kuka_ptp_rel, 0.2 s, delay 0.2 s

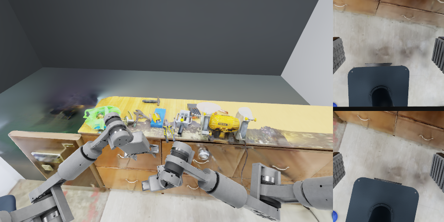R joints -58 115 44 -101 -6 108 56, 368 19 125, 42 9 -90, 20 -98 0, 81. L joints 43 110 -61 -91 -16 106 -64, 478 92 144, 26 -19 -95, 2 -98 21, 81. Torso joints 232. Base. Camera 56 -2 761, 77 0 -64, 0 -100 0

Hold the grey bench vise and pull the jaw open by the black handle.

SET_base({forward 8.9, left 4.0, turn_left -0.69})
